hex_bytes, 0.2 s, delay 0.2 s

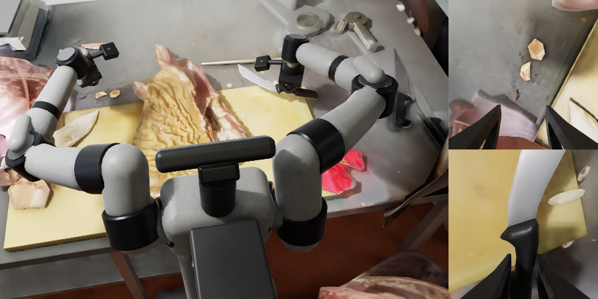R 203 943 918, 3 99 11, 23 -12 97, 24. L -398 909 926, 1 91 42, 49 36 -79, 43. Camera 1040, 0 81 59, 100 0 0

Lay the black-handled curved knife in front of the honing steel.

88493887B73984B6BBFFF800800800800800800823
